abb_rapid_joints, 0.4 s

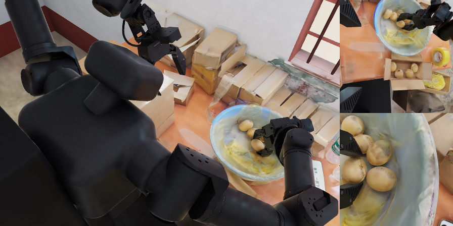R joints -46 -51 57 -82 -147 24 -57, 514 -226 28, 20 28 -94, -56 -75 -34, 53. L joints 19 131 49 -138 101 41 -26, 284 43 347, 7 -47 -88, -100 0 -8, 108. Camera -174 -377 1011, 45 42 -79, 69 -73 0
T_ROB_R: MoveAbsJ [-46.3,-50.6,56.8,-82.5,-146.5,23.9,-57.2], vmax, fine, tool0;
T_ROB_R: g_MoveTo 52.5;
T_ROB_L: MoveAbsJ [19.1,131.2,49.2,-137.6,101.1,40.6,-26.1], vmax, fine, tool0;
T_ROB_L: g_MoveTo 107.8;

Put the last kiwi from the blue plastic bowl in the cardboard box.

T_ROB_R: MoveAbsJ [-46.4,-51.9,56.3,-84.7,-147.7,23.4,-58.6], vmax, fine, tool0;
T_ROB_R: g_MoveTo 46.0;
